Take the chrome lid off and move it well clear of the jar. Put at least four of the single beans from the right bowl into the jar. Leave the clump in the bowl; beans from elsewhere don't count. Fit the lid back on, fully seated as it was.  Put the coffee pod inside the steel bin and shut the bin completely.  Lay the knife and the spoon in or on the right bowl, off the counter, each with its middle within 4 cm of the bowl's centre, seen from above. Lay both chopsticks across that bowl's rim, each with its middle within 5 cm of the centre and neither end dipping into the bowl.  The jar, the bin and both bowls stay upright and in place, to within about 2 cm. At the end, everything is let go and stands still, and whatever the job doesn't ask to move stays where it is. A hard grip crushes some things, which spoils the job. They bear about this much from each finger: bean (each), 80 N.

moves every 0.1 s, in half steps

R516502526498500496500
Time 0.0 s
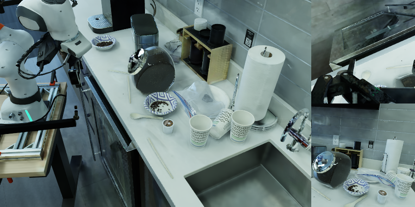C541 R432669479503598520491481598088e318590508

R530504551497500490500
R544506576496500485500
R535506567497500488500
R534506572498502486494
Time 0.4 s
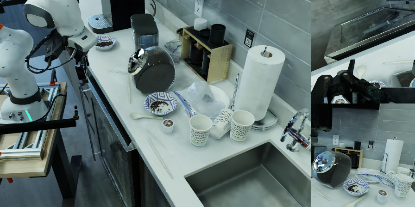C541 R437670486507598517489484598088e318590508

R536504576497502483494
R542504588500502480500
R531504570499502484500
R530504571499502484500
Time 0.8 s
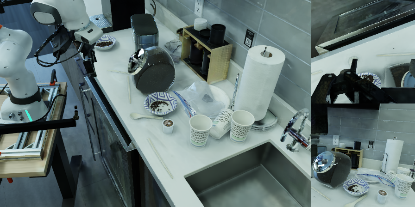C541 R443670496513598515488487598082e317590508

R535504575500502483500
R542504585499502482500
R529504568501502486500
R531504570499502484494
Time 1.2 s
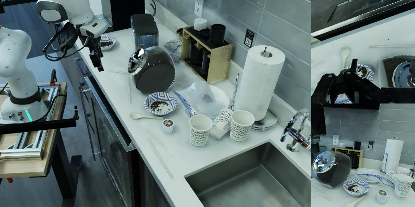C541 R449671506519597513486489599081e317590507

R534504572499502484494
R542506582499502482495
R531506567499502487500
R532508568499502487500
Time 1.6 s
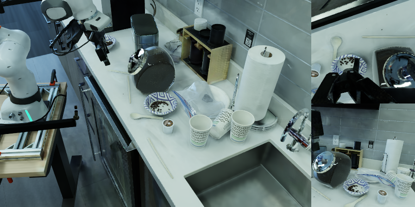C541 R454671516526596511486492599076e318590507

R538508570499502487500
R547508581499502484500
R535508565501502488500
R535510567501502488494
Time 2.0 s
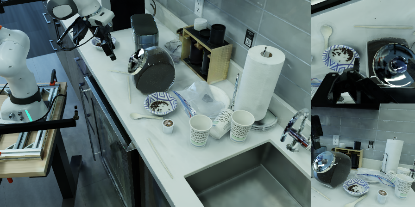C541 R460671526532594509485495599075e322588508

R538510570499502487494
R544510576498502486500
R535510565498502489500
R532508558500502490500
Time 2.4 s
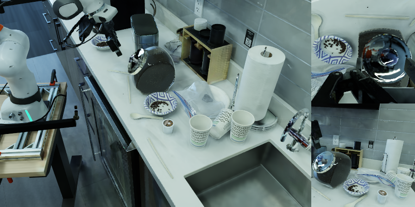C541 R464673536538592508485498599070e326586510

R529504548501502491500
R530500544501500491500
R527498542500500493500
R523498536
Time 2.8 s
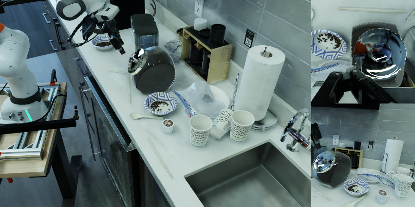C541 R467674541542591507485499599070e329584511

R522498531
R521496525501502496500
R521496522
R519496521499502494500
